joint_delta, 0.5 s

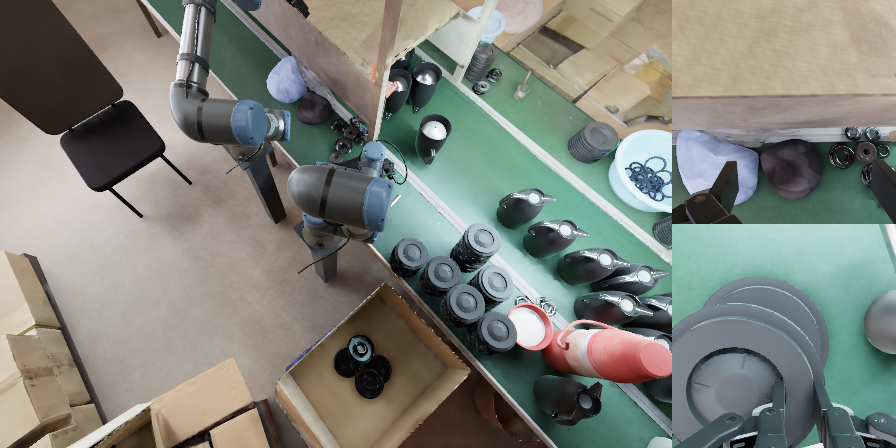R joints -55 -76 -161 -34 90 52, 247 -234 87, -1 0 -100, -30 -95 0, 21. L joints -46 -54 -111 -85 69 40, 377 304 516, 48 -3 -88, -1 -100 3, 87. Camera -242 -622 1361, 23 27 -94, 76 -65 0

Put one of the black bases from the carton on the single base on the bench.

R441409508583500442479 L500500500500500500501
